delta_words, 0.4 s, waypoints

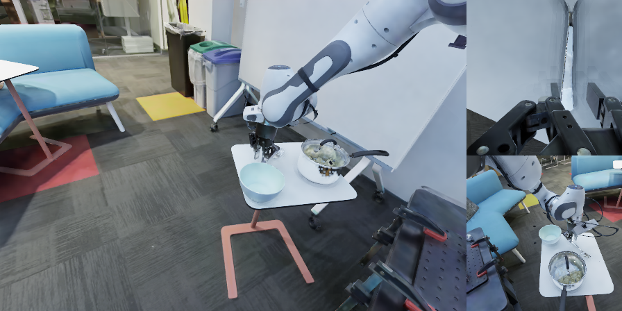R 157 527 695, 1 100 0, 64 -1 -77, 31. Camera 561, 6 60 80, 99 -10 0

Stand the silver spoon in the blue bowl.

R left 2 down 30 away 1 tipaway 0 open 1
